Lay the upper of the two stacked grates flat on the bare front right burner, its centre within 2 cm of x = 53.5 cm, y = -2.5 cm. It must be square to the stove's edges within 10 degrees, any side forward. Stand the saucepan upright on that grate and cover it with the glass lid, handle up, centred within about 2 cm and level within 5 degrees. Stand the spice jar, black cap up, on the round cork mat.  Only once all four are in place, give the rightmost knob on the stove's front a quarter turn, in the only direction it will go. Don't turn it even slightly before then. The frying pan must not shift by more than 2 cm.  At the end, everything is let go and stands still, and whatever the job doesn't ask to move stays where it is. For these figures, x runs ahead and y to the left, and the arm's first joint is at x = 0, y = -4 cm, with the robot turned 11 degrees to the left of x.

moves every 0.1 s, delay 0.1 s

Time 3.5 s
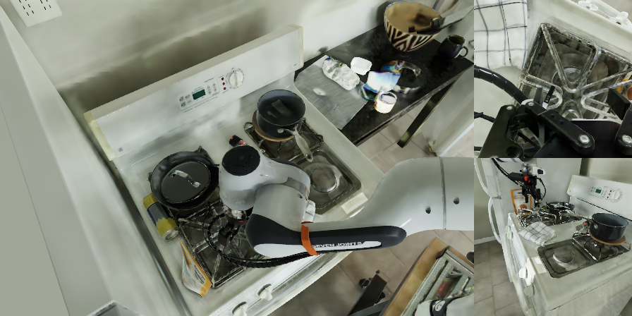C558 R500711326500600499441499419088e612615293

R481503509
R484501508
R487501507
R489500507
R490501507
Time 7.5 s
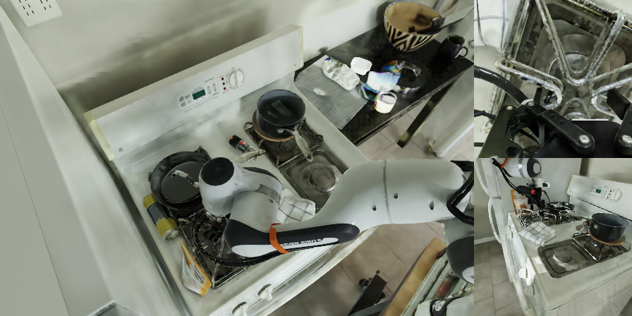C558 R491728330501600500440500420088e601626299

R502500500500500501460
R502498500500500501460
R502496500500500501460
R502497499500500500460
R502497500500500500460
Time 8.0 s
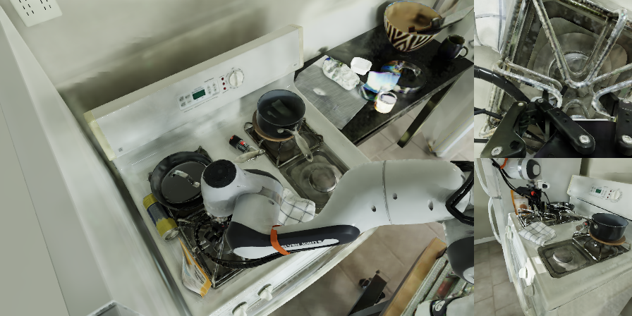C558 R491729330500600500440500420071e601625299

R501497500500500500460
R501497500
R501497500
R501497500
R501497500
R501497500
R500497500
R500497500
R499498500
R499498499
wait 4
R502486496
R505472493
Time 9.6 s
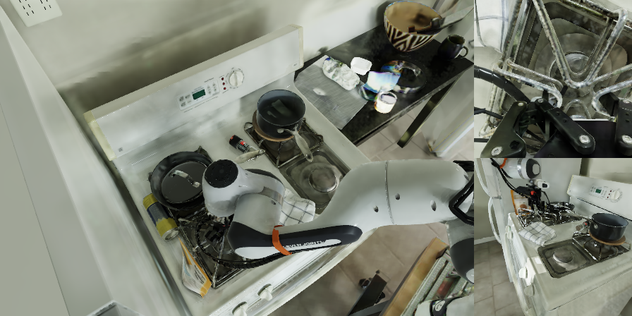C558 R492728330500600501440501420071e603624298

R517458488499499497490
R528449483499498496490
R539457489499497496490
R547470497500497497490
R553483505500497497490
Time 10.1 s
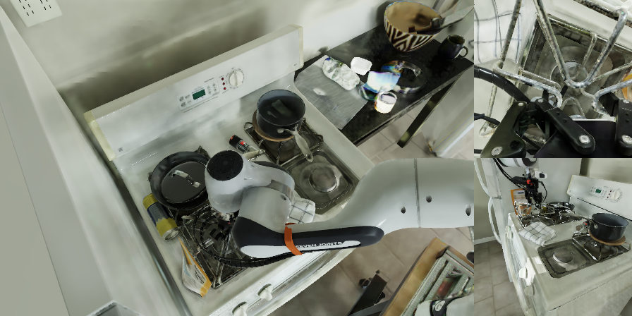C558 R499712327503600501440502420071e609618294

R545494507499497498490
R545499510499497498490
R544501512
R547501515
R538501513
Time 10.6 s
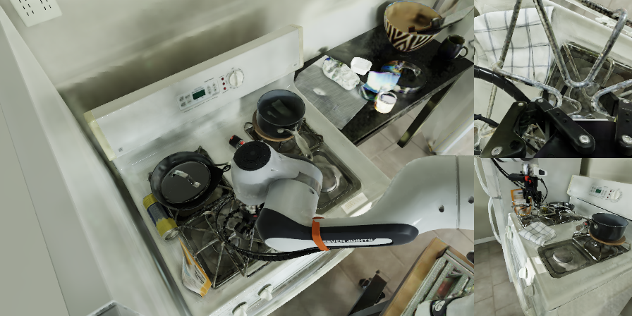C558 R516711331508600500441504420071e619611290

R538500515500498503490
R538499515501498503490
R542500517501498503490
R534499515501498503490
R535499516501497504490
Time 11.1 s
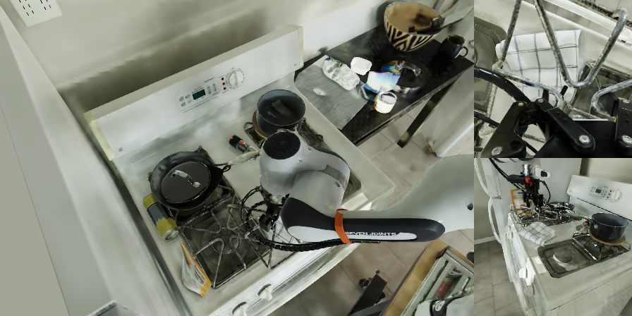C558 R531711336509600499440504420071e628607285

R535499518501497504490
R539500521501497504490
R532499518501497503490
R532500520501498503490
R532500522501497503490
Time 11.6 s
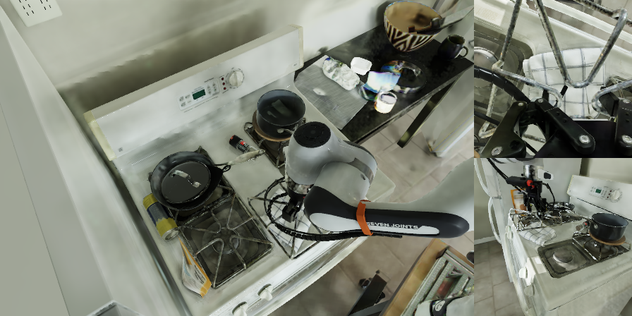C558 R545711342508600499440504420071e635605281

R534500525501497504490
R528500522502497504490
R528500524502498503490
R529500526502497503490
R531501530502497503490
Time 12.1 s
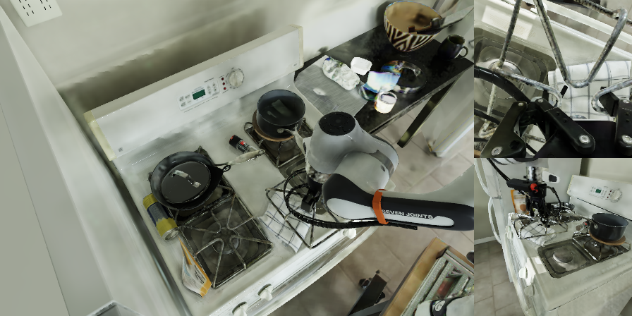C558 R558712349508600498440503420071e640604279

R525500527502497503490
R526501529502497503490
R527501531502497503490
R530502534502497502490
R524501530503497502490
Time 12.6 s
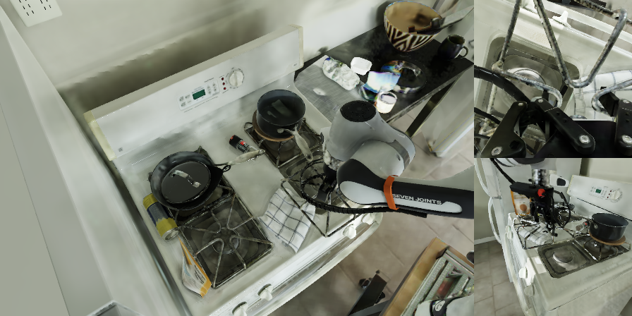C558 R571713358507600497440502420071e642604278

R523504534503497502490
R522506537503496502490
R524508542503496501490
R519508537503496501490
R503517537503497500490
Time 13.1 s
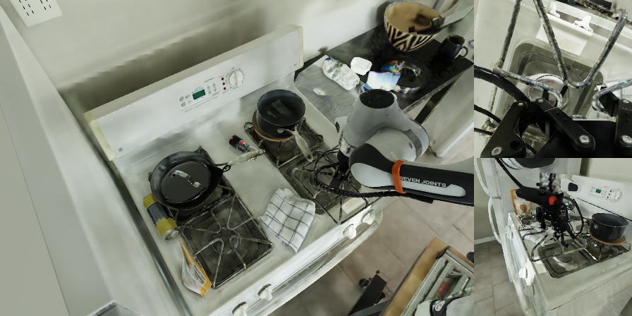C558 R581715368505600497439501420071e643604281

R487526537503496500490
R477531538503496499490
R474535537502496499490
R474534533502496499490
R476530529502496499490
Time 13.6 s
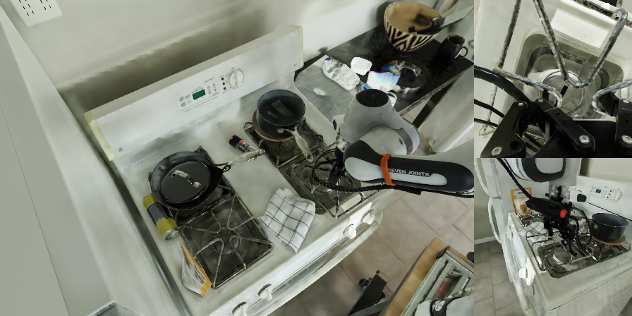C558 R579724375504600498439501420071e639605288

R480526524503496499490
R483521521503497499490
R486517518503497499490
R487514516503498499490
R488513515503498500490
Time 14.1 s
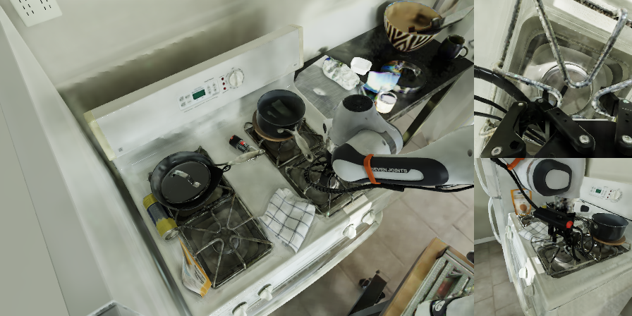C558 R576732378505600497440501420071e634608295

R488512515503498500490
R489512514503498500490
R489513514503498499490
R489511513503498499490
R490508513503498499490
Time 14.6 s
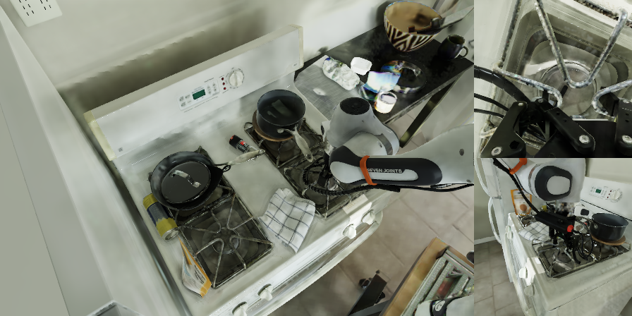C558 R575735378505600497441501420071e633609296

R490506513503498500490
R490504513503498500490
R490503512503498500490
R490503512503498500490
R492504510
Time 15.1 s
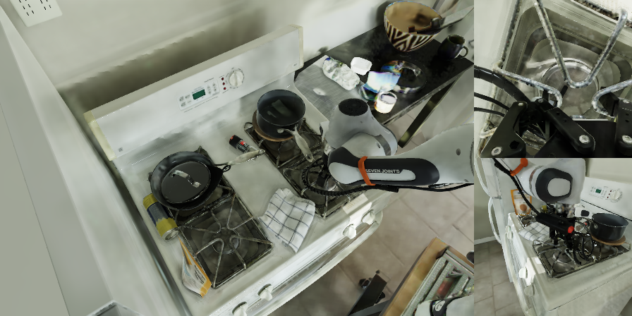C558 R574735380505600499441502419071e632609298

R494504507
R497503504
hold
hold
R501499498
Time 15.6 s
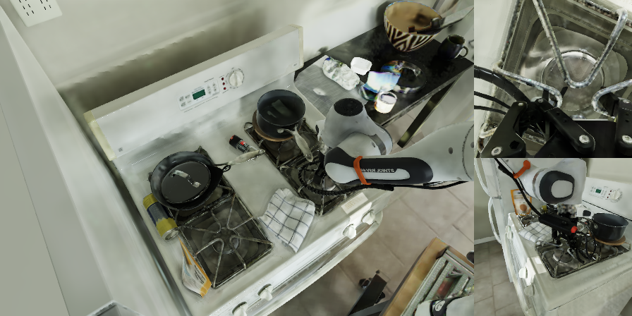C558 R572736382505600500442503418071e630610299

R501499498
R501499498
R501499498
R501499498
R501499498
R501499498
R501499498
R501499498
R501499498
R501499498
R501499498
R501499498
R502499498
R502499498
R502499498500500499517
R502499498500500499517
R502499498499500500517
R502499499499500500510
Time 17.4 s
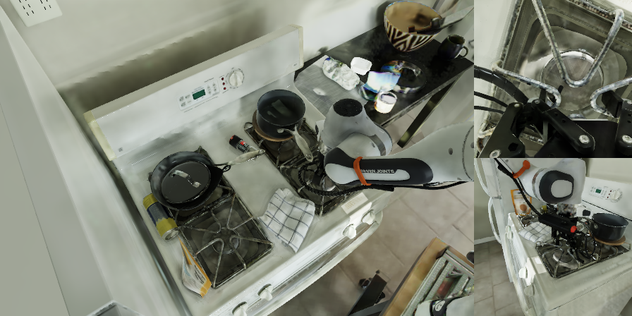C558 R572736382505600501442504418086e631610299

R502502498
R502506498
R502507499
R501506500
R500505501
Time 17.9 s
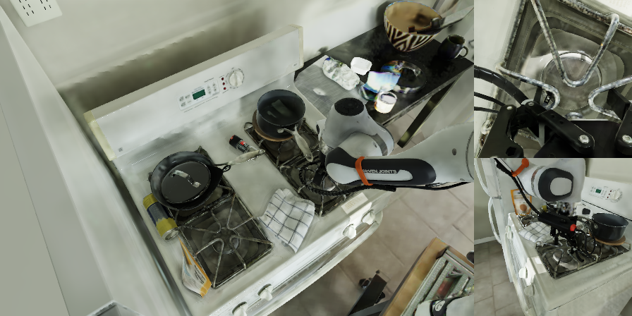C558 R573735381505600501442504418088e631610298

R500505501
R500505501
R500505501
R500504501
R500504501
R500503501
hold
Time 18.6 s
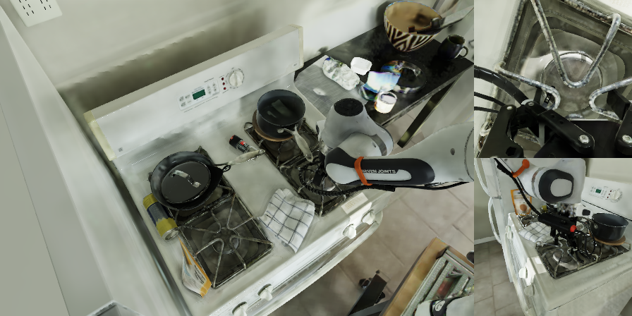C558 R573736381505600500442503418088e631610299

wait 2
R499498501
R499498501
R499498501
R499498501
R499498501
R499498501
R499498501
R499498501
R499498501
R499498501
R499498501
hold
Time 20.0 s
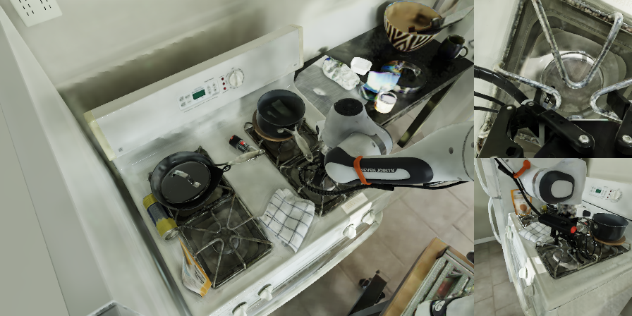C558 R573736382505600500442503418088e631610299

hold
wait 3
R501485499
R501469499500501500500
R508458506501508500500
R515452511501514501500
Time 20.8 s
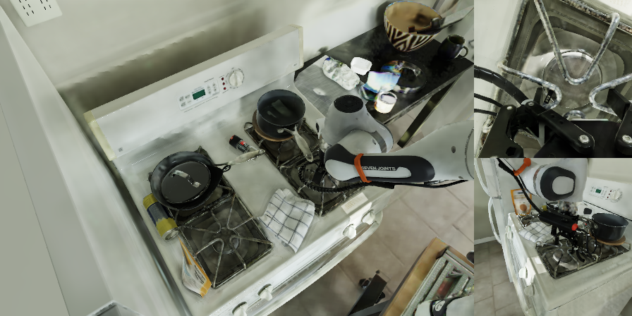C558 R572731382505600499442502419088e632610298

R520458518501521501500
R520465522501525501500
R512472525501528500492
R502476527501529500492
R492478529501529500489
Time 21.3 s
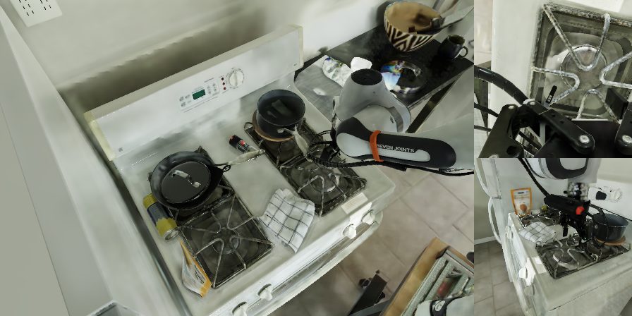C558 R579717390504600499422502437079e635608296

R485479532501530500495
R480482536500530500489
R476483538500530500493
R474484540500530500488
R473484541500530500493
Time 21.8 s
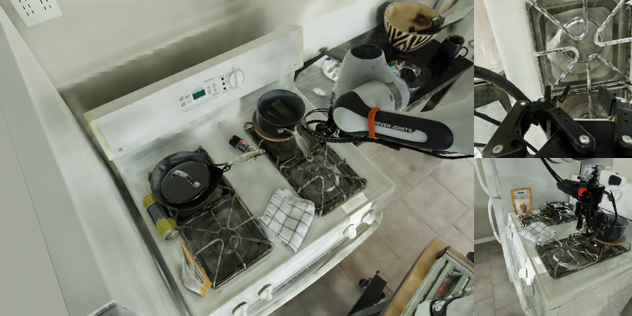C558 R573707401502600499406501467065e632611301

R472485540500530499489
R472485540500530499494
R472488538500530499490
R473491536500529499494
R479496528500522499500
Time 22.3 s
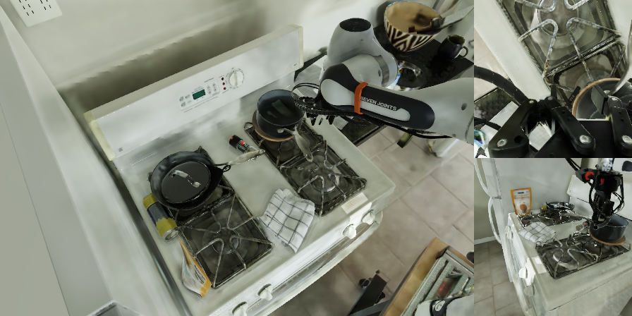C558 R565699412500600499400500500048e626616310

R481499526500520499500
R483501523501519499500
R484501521501519499500
R487502517501516499500
R488503515500514499500
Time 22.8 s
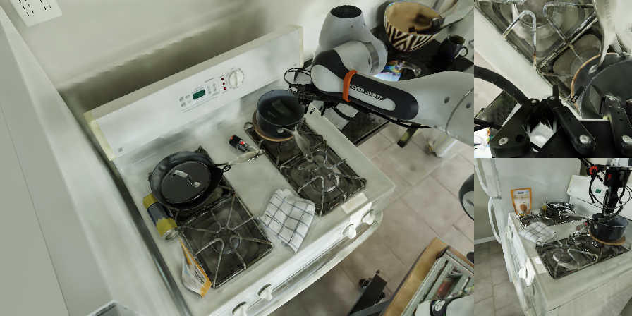C558 R561697419499600499402500520048e622622316

R489503514500513499500
R490504513500513499500
R490504513501513499500
R490505512501512498500
R491505511500511498500
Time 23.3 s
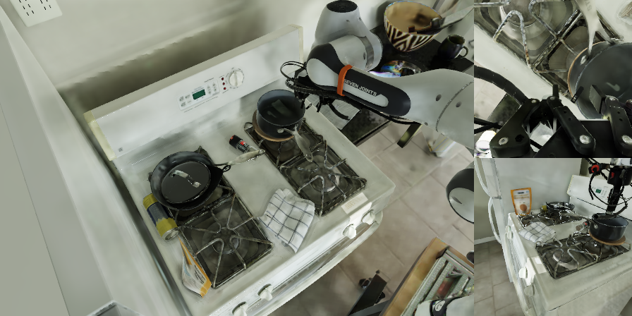C558 R558696423499600500405499531048e620625319

R492505508500509498500
R494506507500507499500
R495506505501505499500
R496506504501504499500
R497506503501504499500
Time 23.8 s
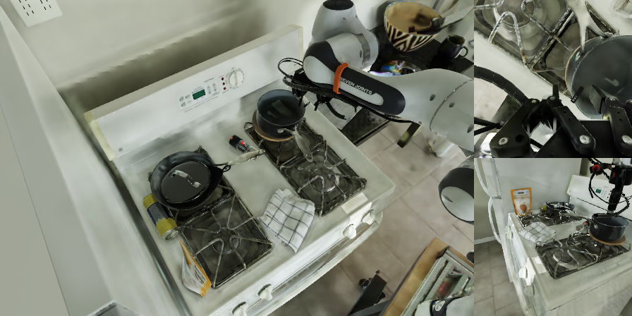C558 R557696424499600499406499535048e618627321

R497506503501504499500
R497506503500503499500
R497504503
R498502503
R500501502
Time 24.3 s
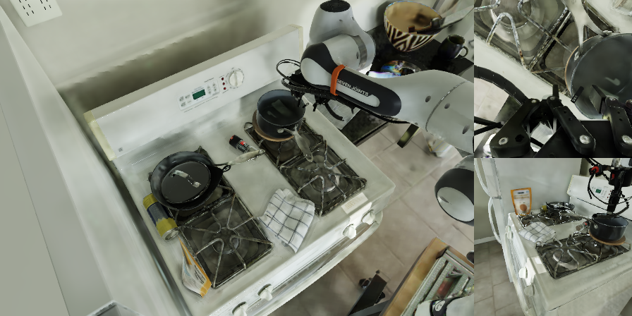C558 R556697425500600500407500538048e617628321

hold
hold
R501498499
R501499498
R501499498
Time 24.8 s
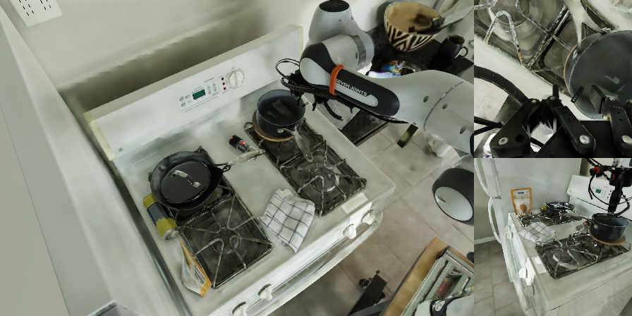C558 R556697425500600500408500538048e617629322

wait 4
R499512499
R499522498
R498525498
R498528500
R497526501
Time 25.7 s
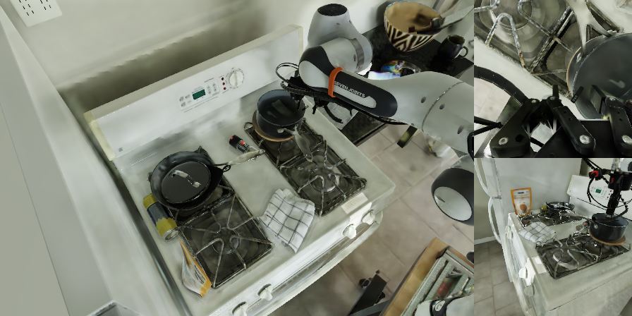C558 R557702424501600498408502538048e617629322

R496524502
R496520501
R496517501
R497515501
R497514501
